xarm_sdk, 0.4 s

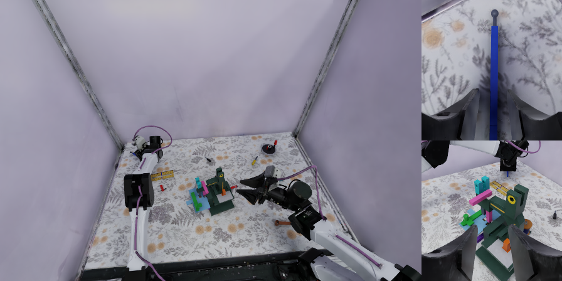R 252 -82 261, 48 87 8, 88 -48 0, 39. L 632 413 20, 48 73 -48, 84 -54 1, 34. Camera -95 53 879, 70 -5 -72, -9 -100 -2
right.set_servo_cartesian([252.0, -81.8, 261.1, 3.4, -85.2, -122.2])
right.set_gripper_position(375)
left.set_servo_cartesian([632.0, 413.5, 20.2, 179.4, -61.0, 57.6])
left.set_gripper_position(329)

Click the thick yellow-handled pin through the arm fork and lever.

right.set_gripper_position(380)
left.set_servo_cartesian([636.7, 417.7, 18.7, 178.5, -61.8, 58.1])
left.set_gripper_position(330)
